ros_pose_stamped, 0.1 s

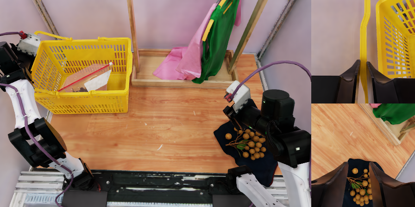R 188 -234 333, 73 43 -52, 65 -68 34, 35. L 420 560 314, 89 29 -35, 2 -79 -61, 12. Camera -167 0 971, 51 3 -86, 3 -100 -1
right_pose: {position: {x: 0.1883, y: -0.2342, z: 0.3332}, orientation: {x: -0.778, y: -0.396, z: -0.487, w: 0.030}}
right_gripper: {position: 0.0351}
left_pose: {position: {x: 0.4199, y: 0.5600, z: 0.3136}, orientation: {x: -0.808, y: 0.159, z: -0.495, w: 0.279}}
left_gripper: {position: 0.0124}

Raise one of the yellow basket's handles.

right_pose: {position: {x: 0.1884, y: -0.2341, z: 0.3335}, orientation: {x: -0.778, y: -0.396, z: -0.487, w: 0.030}}
right_gripper: {position: 0.0355}
left_pose: {position: {x: 0.4211, y: 0.5438, z: 0.3463}, orientation: {x: -0.760, y: 0.229, z: -0.465, w: 0.392}}
left_gripper: {position: 0.0000}
